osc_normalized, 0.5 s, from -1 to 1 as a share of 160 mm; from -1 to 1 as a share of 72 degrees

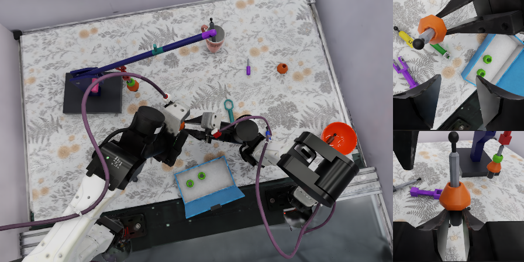R 280 25 123, 35 94 4, 93 -35 10, 18. L 220 62 178, 25 -49 -83, -71 -68 19, 50. Camera 116 9 883, 18 -3 -98, -18 -98 0

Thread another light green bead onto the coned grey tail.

[0.063, -0.010, 0.012, 0.001, -0.007, -0.014, 1.00, -0.178, -0.123, -0.161, 0.031, -0.103, -0.167, 0.19]
